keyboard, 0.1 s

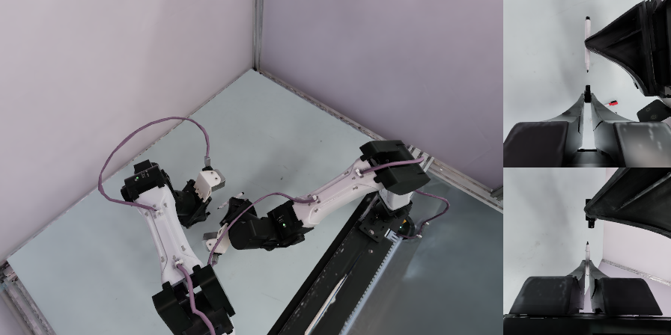R -58 720 305, -69 47 56, -27 -88 40, 8. L -135 707 266, 54 80 27, 57 -11 -82, 12. Camera 834, 0 86 51, 100 0 0

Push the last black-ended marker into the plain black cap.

R> x8 L> f2 x12
